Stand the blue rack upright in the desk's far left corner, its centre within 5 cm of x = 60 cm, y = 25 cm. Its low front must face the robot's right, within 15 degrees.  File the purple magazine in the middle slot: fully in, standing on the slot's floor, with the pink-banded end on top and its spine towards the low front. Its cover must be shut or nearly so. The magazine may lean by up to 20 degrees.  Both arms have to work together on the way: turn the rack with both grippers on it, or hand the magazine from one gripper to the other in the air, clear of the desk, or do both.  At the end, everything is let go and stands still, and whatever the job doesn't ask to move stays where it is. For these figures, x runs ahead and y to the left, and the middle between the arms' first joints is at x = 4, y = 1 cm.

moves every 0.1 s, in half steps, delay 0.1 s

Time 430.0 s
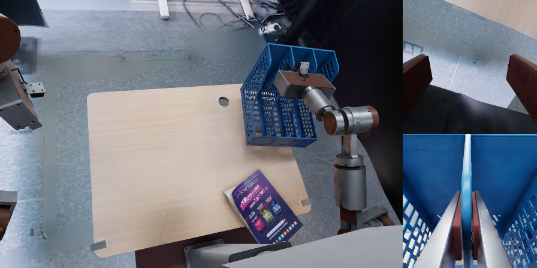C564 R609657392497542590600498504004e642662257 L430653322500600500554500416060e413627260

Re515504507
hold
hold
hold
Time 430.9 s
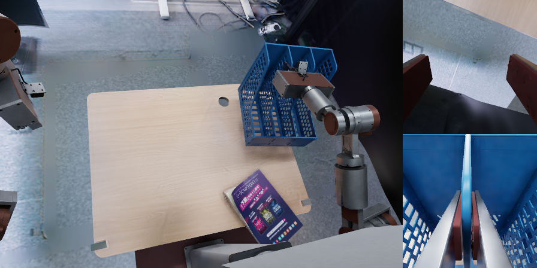C564 R604656391492542590600499509004e645662259 L430653322500600500554500416060e413627260

R404500464500464500496e544508522
R398498463500462500496e542508530
R400498463500462500496
R398498461500462500496
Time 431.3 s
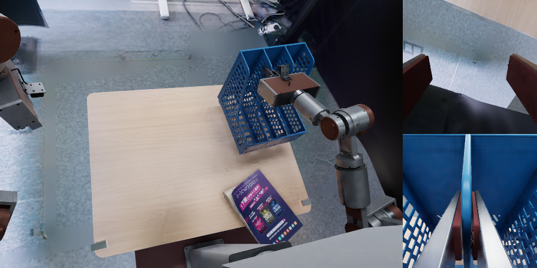C564 R583656383468542585593499536004e651664263 L430653322500600500554500416060e413627260

R396498460500462500496
R396498462500462502496
R398498463502462500496
R396500460500462500496
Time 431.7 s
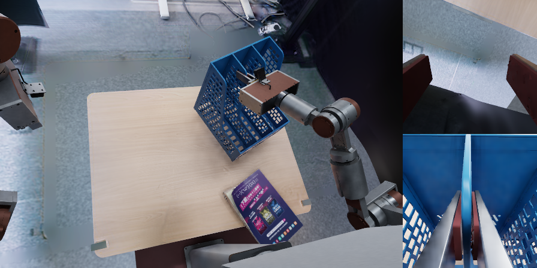C564 R560656375445542572579499561004e654663272 L430653322500600500554500416060e413627260

R398500463500464500496
R398500463500464500496
R398502463500464500496
R396502460500466502496
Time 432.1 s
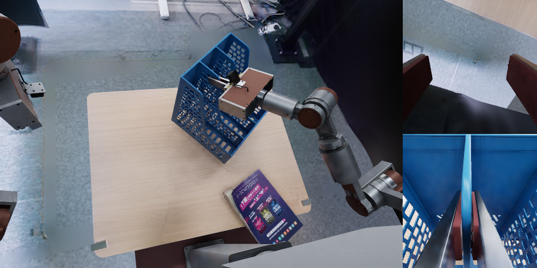C564 R538656367427543553559499581004e653660284 L430653322500600500554500416060e413627260

R396502460500466502496
R396504460500466500496
R398506463500468500496
R396508460500468500496
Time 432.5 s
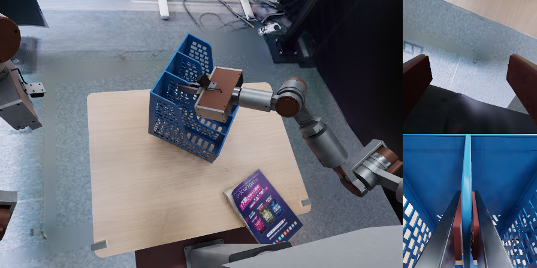C564 R515658358415542533535499594004e646654296 L430653322500600500554500416060e413627260

R396508460500468500496
R398510461498468502496
R398510461498470502496
R397510458498470500496
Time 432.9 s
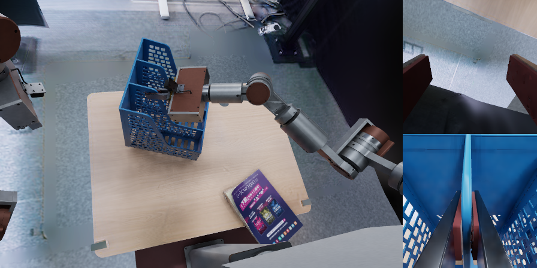C564 R492661349410542511511499599004e632645305 L430653322500600500554500416060e413627260

R395506456498470500497
R419514467498478502496
R444526477498484500496
R471530485498492500496
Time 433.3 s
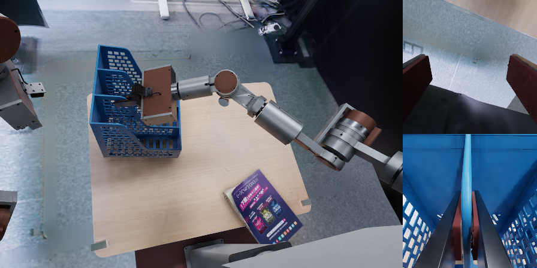C564 R473665342410542493491499600004e613633305 L430653322500600500554500416060e413627260

R491528494
R498526498
R498520498
R500510500
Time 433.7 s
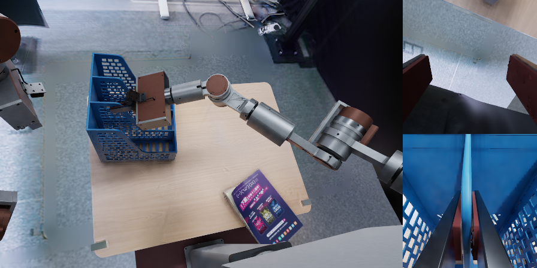C564 R471670341410542490489500599004e608630304 L430653322500600500554500416060e413627260

R502502502
R500502500500500500532
R500502500500500500531
R500502500500500500516
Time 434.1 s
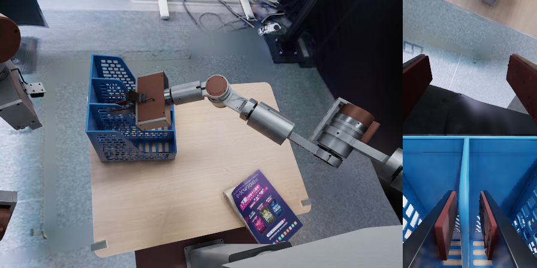C564 R471671341410541490489499599027e609629306 L430653322500600500554500416060e413627260

hold
hold
hold
R524488501
R548476505
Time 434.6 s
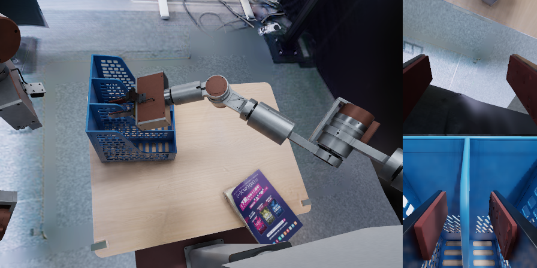C564 R471669340409541490489499599035e611630307 L430653322500600500554500416060e413627260

R584474509500500500500
R607472506496502501500
R619502484487508505500
R622530458479512510500
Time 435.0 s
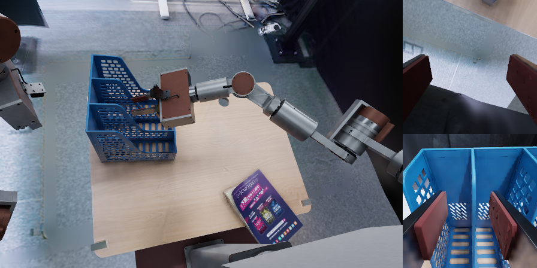C564 R489663340408539490490503600035e632640311 L430653322500600500554500416060e413627260

R625540446475514511505
R621542443474514508505
R620544441473514510500
R620542443473514510500e610550385
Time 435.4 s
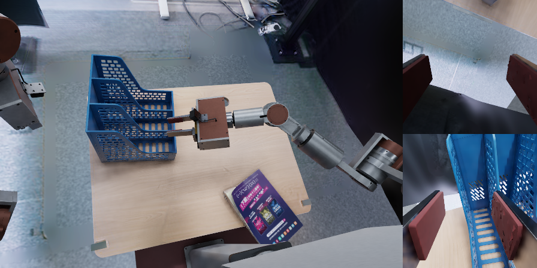C564 R515670329405530493499520598039e659656296 L430653322500600500554500416060e413627260

R621544443472514508500
R620542439471514510500
R620542441473514510506
R621542437471514510506
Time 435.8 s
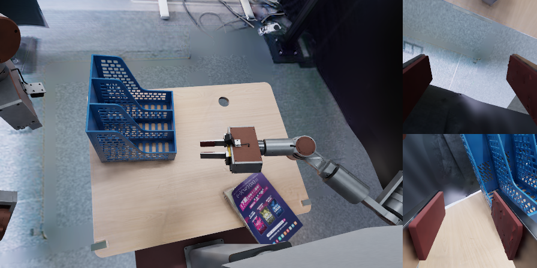C564 R541678317402522498507539592041e682663271 L430653322500600500554500416060e413627260

R618540439471514512500e577488366
R618540439471514510500e565478365
R618538439471514510505
R618538439471514512505
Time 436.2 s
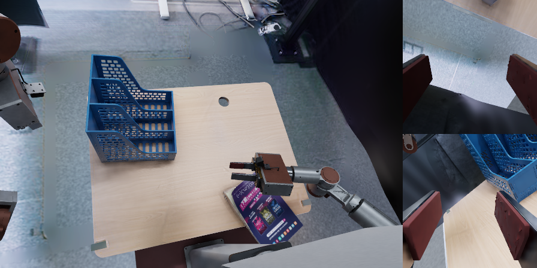C564 R566686304401514505512557581046e698660244 L430653322500600500554500416060e413627260

R618538439471514512500
R618538439471516510500
R616538438471514510500e529452408
R616538438471514512500e520454420
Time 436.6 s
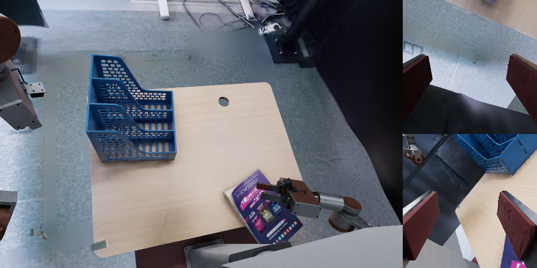C564 R592694292401507514514574566049e709650223 L430653322500600500554500416060e413627260

R618536441471516512506
R618534441471514512506
R618536439473514512500
R616536442473514510500
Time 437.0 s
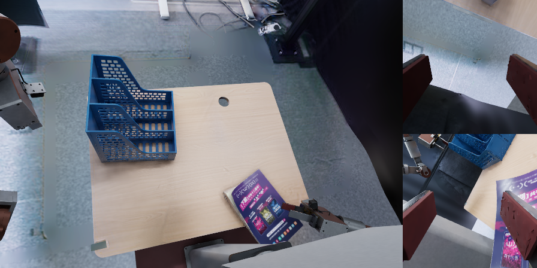C564 R617702279403502523513587547054e713641210 L430653322500600500554500416060e413627260

R616536442473514510505e495480468
R616536442473514510505e483490474
R590552455466518515500
R569568466459522517500
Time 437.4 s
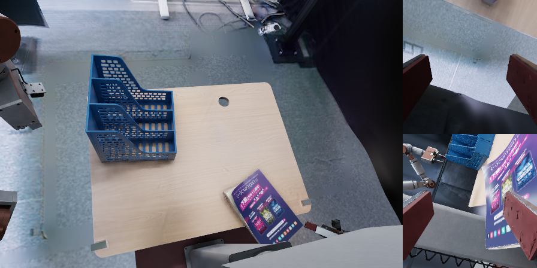C564 R643711266406500533510596526059e712638205 L430653322500600500554500416060e413627260

R537564484466520515500
R509558498471516512500e435546522
R500532502484508507500e452528512
R498508502
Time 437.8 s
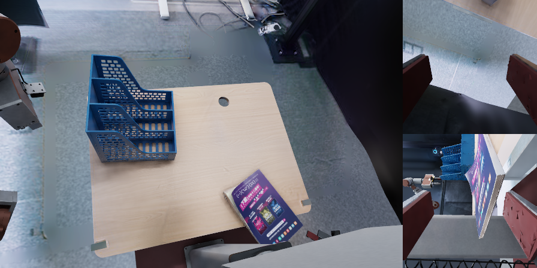C564 R650723263411501545502600501059e704645208 L430653322500600500554500416060e413627260

hold
hold
hold
R486516507
R472530514
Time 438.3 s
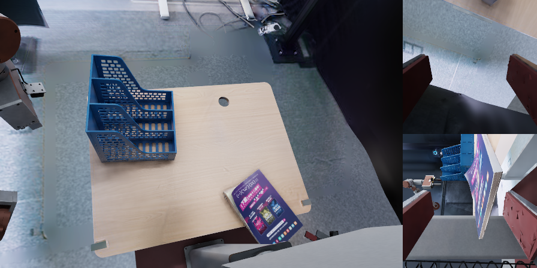C564 R649724263411501546501600500059e701647209 L430653322500600500554500416060e413627260

R463526520500502502500
R460520522
R460512522500500500488
R461504520500500500488
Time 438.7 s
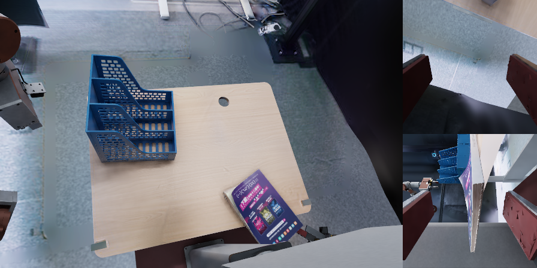C564 R642729268412501547501600500056e696651214 L430653322500600500554500416060e413627260

R463502516500500500488
R465502517500500500491
R481500510500500500480e482504498
R493500503500500500482e486502497
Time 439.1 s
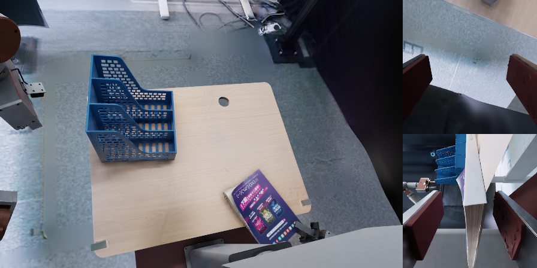C564 R635730271412501547501600501036e693652213 L430653322500600500554500416060e413627260

R498500502500500500469
R498500500500500500474
R500500500500500500493
R500500500500500500494
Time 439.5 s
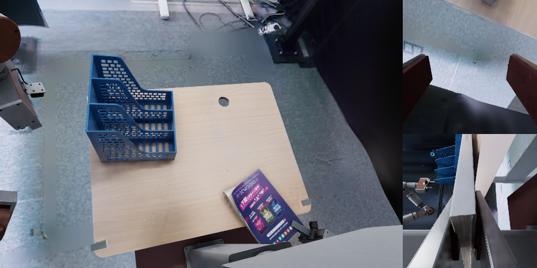C564 R634730272412501547501600501007e691652213 L430653322500600500554500416060e414627260

R500500500500500500494
hold
R500476500504500499494 L527494500500506492500
R500452500506502499494 L551486499502514482500
R493432503513502499494 L580476500505522470500
R488422506520502494494 L603468499504528462500
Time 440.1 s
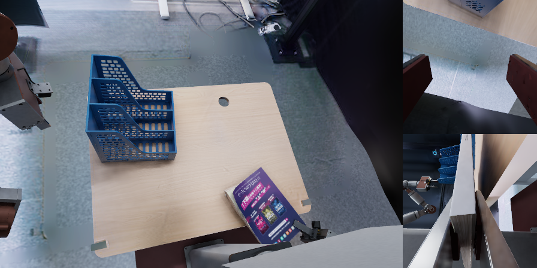C564 R633723272412499547502600505007e693649207 L438651322509600501547496412060e416628261

R467428519535504491494 L613466499505530460500e527510518
R446434531549504491494 L615466499507530459500e529510517
R435438541554504490494 L617470498507530461500
R433442542556506488494 L619476500504528462500
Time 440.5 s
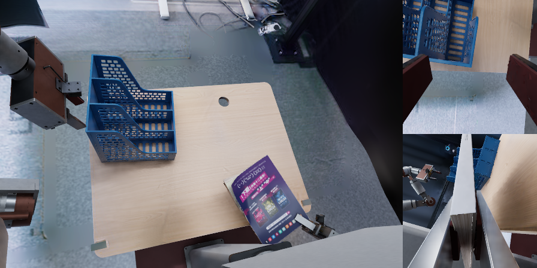C564 R625708277413491548509593534007e690645200 L463643321539592499524489403060e423631265

R431444544556506488494e443518508 L619482498504526464500
R431444544554504490494e442520513 L617484498504526466500
R430442546556504490494 L619490498505524468500
R430442546556506488494 L619494498505522470500
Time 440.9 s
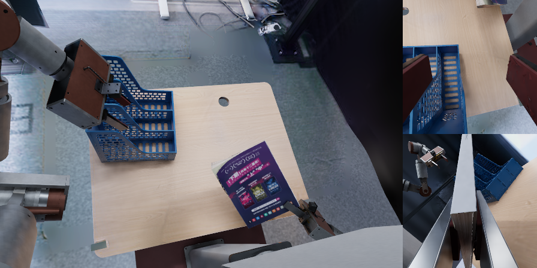C564 R610695287413479544519569570007e680648202 L488639321561579493501490400060e435636269

R431442544556506488494 L620496496503522470500
R431442544556504488494 L620496496503522470500
R433444544556504490494 L617496498505522470500
R433446542554504490494 L613494497504520472500
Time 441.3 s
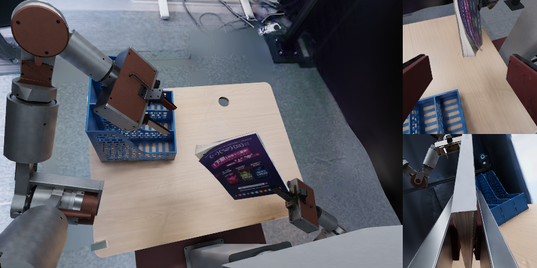C564 R595683297412470536527530591007e671653208 L514638321575564483482495402060e450641271

R447456535543504491494 L591494498501516478500
R459466526532502493494e468510525 L568496499502512484500
R478482514517500498494e479504512 L535498498502506492500
R495496503 L509500498
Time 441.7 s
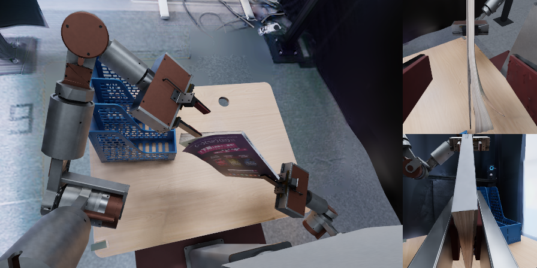C564 R585674303410465528530500595007e665656214 L532637320581553475471501404060e461643272

hold
hold
hold
L518510494500500498493
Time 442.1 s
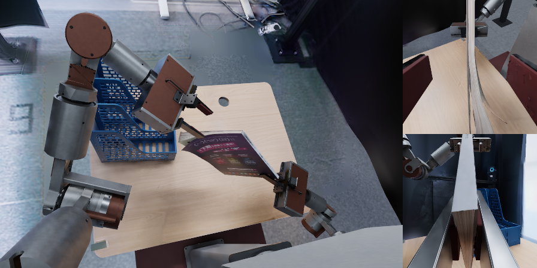C564 R584674303411465528530500595007e664656215 L532637320581552475470501405060e462644272

L536520488500500500493
L547526484498500500490
L549528482500500500491e504516480
L545526483500500500490e496512483
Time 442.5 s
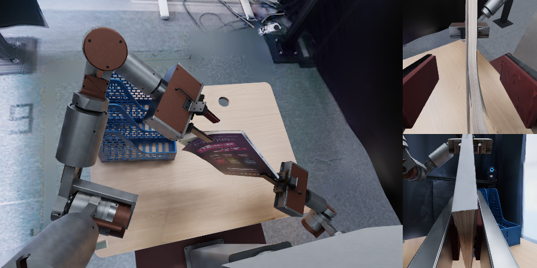C564 R585674303411465528530500595007e664656215 L540642317582552475471501404048e465646269

L540524485500498500493
L523514491500498500481
L507504497498500500483
L502500500500500500470e474494506
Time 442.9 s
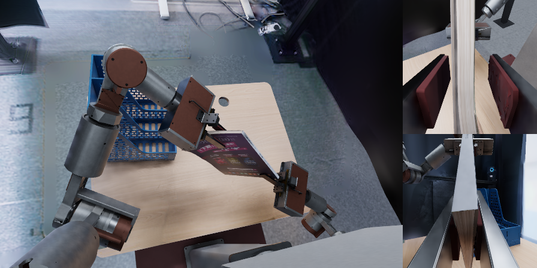C564 R585674303411465528530500595007e664656215 L547646315582552475471501404028e466649266

L500500500500500500474e468492505
L498502500500500502493
L500500500500500500493
L500500500500500500493
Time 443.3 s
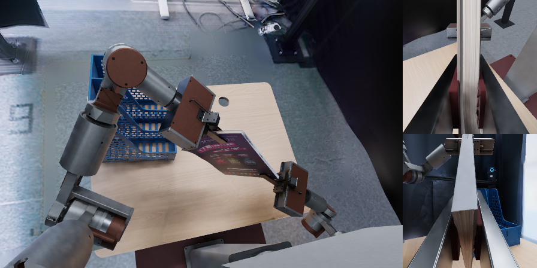C564 R584674303411465528530500595007e664656215 L547646315582552476471500404007e463648266

hold
hold
hold
hold
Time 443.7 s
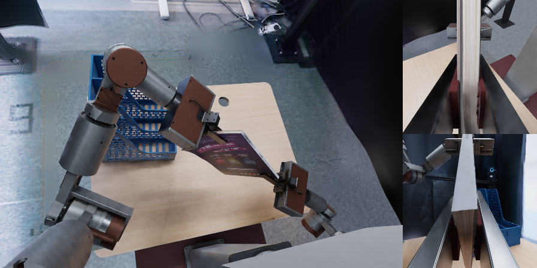C564 R584674303411465528530500595007e664656215 L547646315582552476471500404007e463648267

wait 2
R500500500500502498529
R500500500500502500529
R500500500498500500515
hold
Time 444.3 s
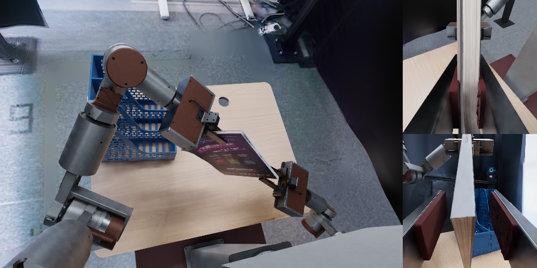C564 R585673303411465528530500595035e664656214 L547646315582552476471500404007e462648267

hold
hold
R524500493500500500510
R550500487500500500510
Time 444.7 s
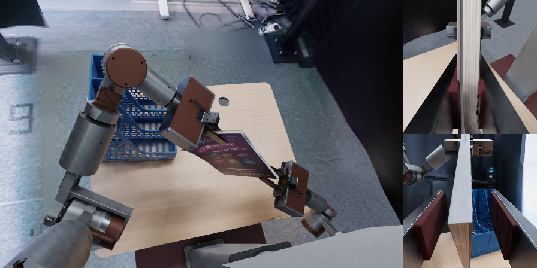C564 R585673303411465528530500595038e665656214 L547646315582552476471500404007e462647267

R570500479500500500518 L489496522501494515493
R579500475500500500515 L478490544502486529493
R573502477500500500514 L466482568503480542493e473436574
R560502481498500500511 L456478584504474554493e475412591
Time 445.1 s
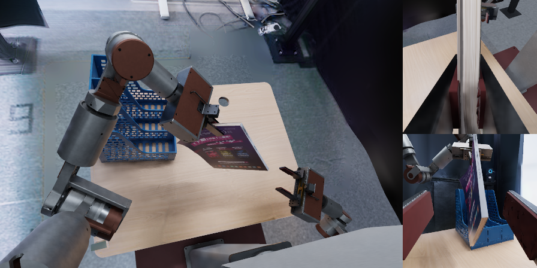C564 R600673299411464528530499595063e672654211 L544645321574564481479496402007e461642274

R531502491 L449480599506474557494
R507500497 L448484603505476552494
L448492603504478546494
L448496603503482540494
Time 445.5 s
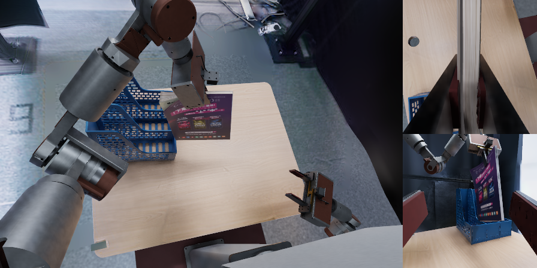C564 R606674297411465528530500595070e677653209 L533642342545589495500494400007e459623292

L457500583501486531494
L467500562501490523493
L484500533502496511493e496462518
L498498508e490486506
